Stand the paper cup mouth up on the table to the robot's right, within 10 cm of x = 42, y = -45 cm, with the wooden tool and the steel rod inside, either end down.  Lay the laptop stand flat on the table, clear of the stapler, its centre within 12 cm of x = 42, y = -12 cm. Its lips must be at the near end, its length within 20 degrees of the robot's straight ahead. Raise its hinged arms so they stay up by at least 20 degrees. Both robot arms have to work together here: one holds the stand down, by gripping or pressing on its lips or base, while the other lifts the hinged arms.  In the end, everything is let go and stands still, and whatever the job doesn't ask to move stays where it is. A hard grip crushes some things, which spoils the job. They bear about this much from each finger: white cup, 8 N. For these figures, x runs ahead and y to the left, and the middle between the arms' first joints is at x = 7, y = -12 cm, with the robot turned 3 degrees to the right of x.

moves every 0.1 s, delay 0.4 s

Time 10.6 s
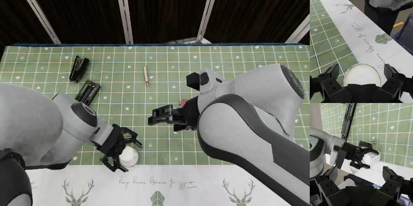C568 R504650297436577499577564501085e588557198 L483704282567564462451500413081e443558250

L500498499
hold
hold
hold
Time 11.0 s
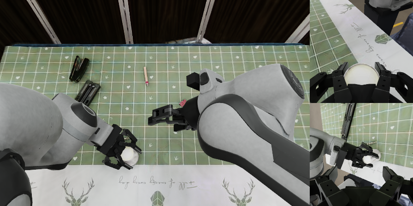C568 R504650297436577499577564500085e588557198 L483704282567564462451500413049e443558250

hold
hold
hold
hold
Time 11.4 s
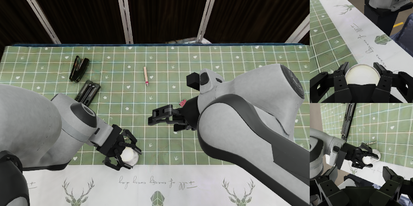C568 R504650297436577499577564500085e588557198 L483703281567564462451500413048e442557249

L500488501498496495500
L501476501497492489500
L503466504496488484500
L505461508495485480500
L509461514496484479500
L512463518497484478500
L515468523497485479500
L517471527497485479500
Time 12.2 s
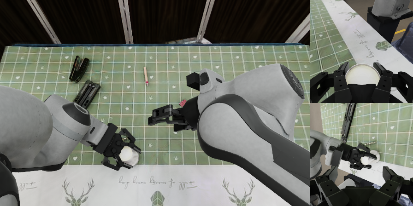C568 R504650297436577499577564500085e588557198 L484697282576555466459500409048e439556248

L518474530497485479500
L517477533497485479500
L517480535497486479500
L517482536497486479500
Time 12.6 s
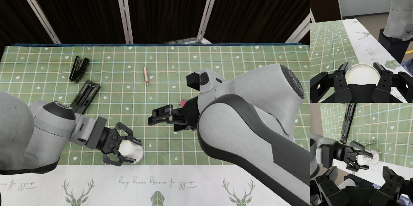C568 R504650297436577499577564500085e588557198 L488685288591535478476502403048e435556248

L517484536497486479500
L517486536497486480500
L512493527476489487500
L506500518455493493500
